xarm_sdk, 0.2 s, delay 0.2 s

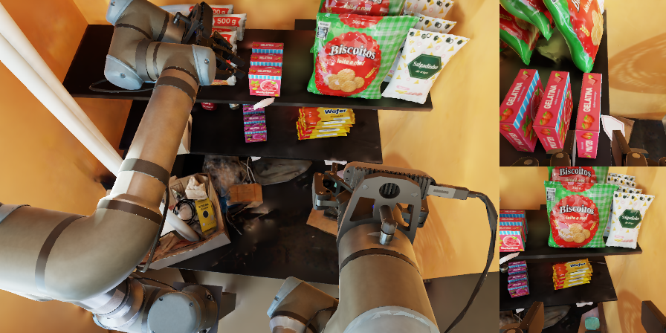R 273 -145 1024, 80 -17 -58, -13 -99 11, 88. L 618 105 867, 8 -77 -63, -100 -10 0, 36. Camera 82 0 1462, 39 8 -92, 9 -99 -5
right.set_servo_cartesian([272.9, -145.0, 1023.6, 169.4, -53.7, 1.0])
right.set_gripper_position(850)
left.set_servo_cartesian([617.7, 105.5, 866.8, -179.6, -50.8, -84.8])
left.set_gripper_position(351)

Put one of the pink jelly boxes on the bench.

left.set_servo_cartesian([624.9, 77.1, 842.5, -179.8, -50.8, -84.6])
left.set_gripper_position(348)
